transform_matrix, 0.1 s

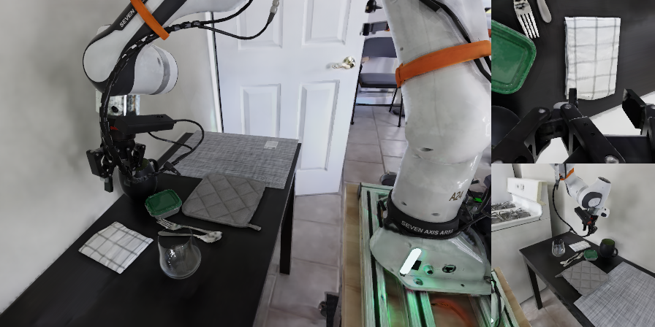R 651 72 150, 6 32 -94, 20 92 33, 47. Camera 179 497 546, 28 -79 -54, -95 -30 -5
matrix: -0.978 0.200 0.064 0.651 0.210 0.923 0.321 0.072 0.005 0.328 -0.945 0.150; gripper: 0.047

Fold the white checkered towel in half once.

done
